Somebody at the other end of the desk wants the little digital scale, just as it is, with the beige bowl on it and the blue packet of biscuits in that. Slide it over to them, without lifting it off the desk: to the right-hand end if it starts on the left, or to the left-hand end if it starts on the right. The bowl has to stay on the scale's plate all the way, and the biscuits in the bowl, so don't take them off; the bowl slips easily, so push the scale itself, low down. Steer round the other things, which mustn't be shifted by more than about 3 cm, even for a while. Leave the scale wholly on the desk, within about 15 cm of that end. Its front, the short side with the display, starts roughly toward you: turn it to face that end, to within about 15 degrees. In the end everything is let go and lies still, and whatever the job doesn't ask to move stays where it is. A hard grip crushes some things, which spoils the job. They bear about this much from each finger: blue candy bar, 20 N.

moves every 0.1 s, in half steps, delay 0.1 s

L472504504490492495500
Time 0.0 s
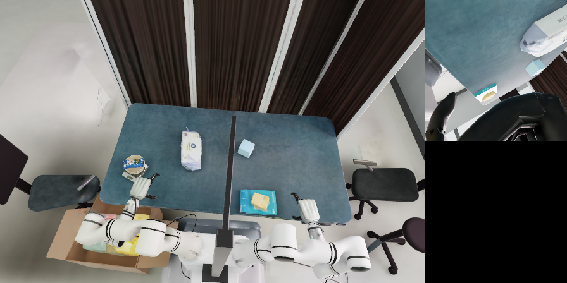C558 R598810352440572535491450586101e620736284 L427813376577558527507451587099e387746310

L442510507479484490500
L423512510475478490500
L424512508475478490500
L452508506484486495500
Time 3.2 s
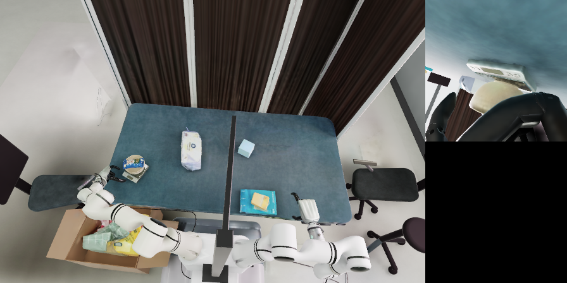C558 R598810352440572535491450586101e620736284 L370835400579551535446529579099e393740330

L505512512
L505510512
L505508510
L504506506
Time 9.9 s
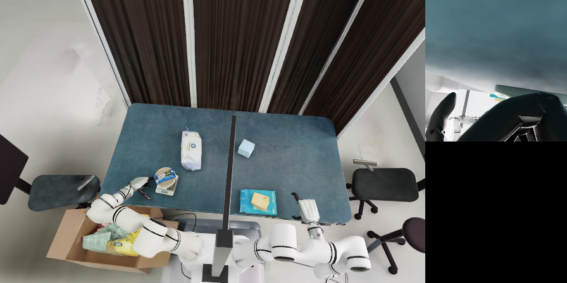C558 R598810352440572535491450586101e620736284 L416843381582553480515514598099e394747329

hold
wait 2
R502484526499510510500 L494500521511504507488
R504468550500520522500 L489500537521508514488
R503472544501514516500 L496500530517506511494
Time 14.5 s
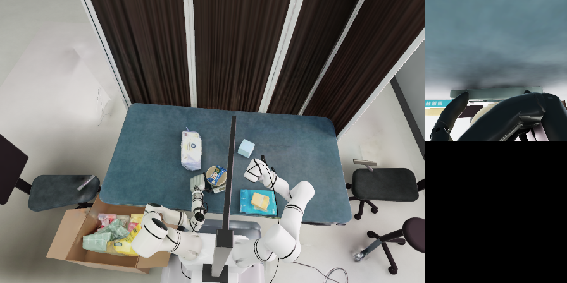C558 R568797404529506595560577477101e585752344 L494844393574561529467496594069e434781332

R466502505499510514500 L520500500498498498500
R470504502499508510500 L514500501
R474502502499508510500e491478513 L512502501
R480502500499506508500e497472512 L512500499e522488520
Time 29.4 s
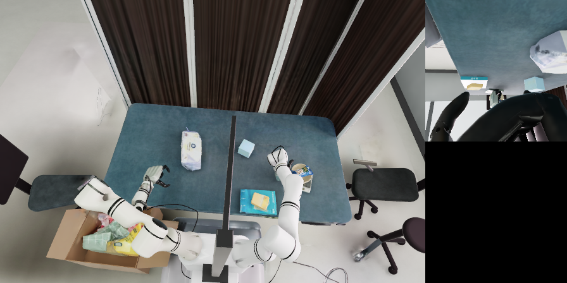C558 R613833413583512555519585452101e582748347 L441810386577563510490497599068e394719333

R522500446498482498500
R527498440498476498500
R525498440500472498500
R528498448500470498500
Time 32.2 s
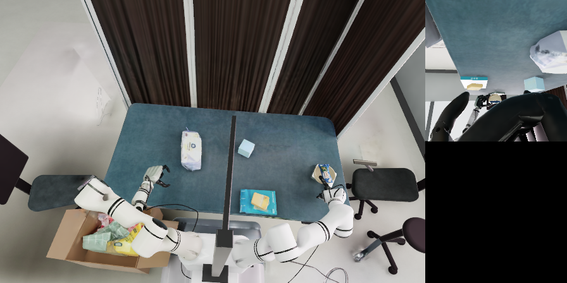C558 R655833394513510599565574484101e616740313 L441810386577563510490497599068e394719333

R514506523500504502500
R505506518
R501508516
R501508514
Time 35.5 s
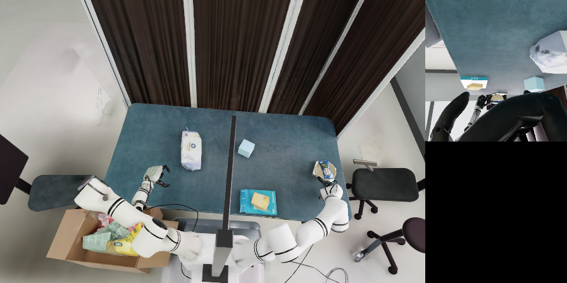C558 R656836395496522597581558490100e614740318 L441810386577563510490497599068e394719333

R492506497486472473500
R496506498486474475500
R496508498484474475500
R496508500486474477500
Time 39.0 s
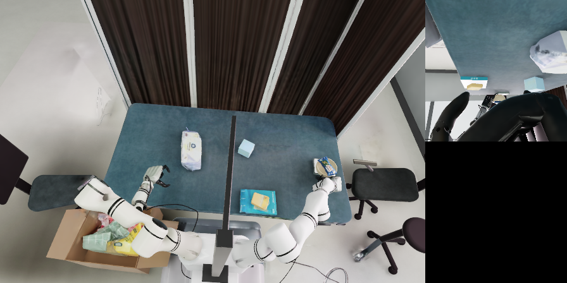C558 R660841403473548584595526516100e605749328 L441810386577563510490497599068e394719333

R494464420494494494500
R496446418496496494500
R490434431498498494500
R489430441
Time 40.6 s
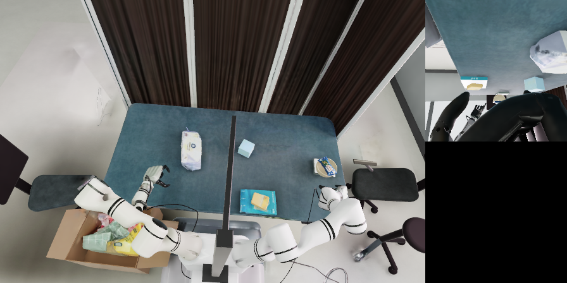C558 R653821381473549583595524517100e617720311 L441810386577563510490497599068e394719333

hold
hold
hold
hold
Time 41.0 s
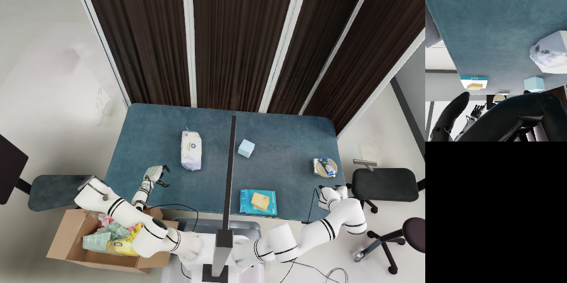C558 R653821381473549583595524517100e617720311 L441810386577563510490497599068e394719333

done
